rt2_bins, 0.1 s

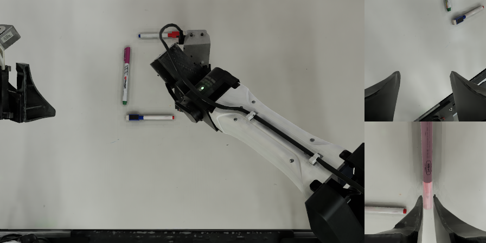R 343 -12 35, 44 6 -89, 6 -100 -4, 12. L 300 290 130, 27 -53 -80, -28 -84 46, 67. Camera 151 5 752, 19 0 -98, 0 -100 0

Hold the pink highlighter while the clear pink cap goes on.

0 127 128 125 127 129 129 255 128 128 128 128 128 128 50
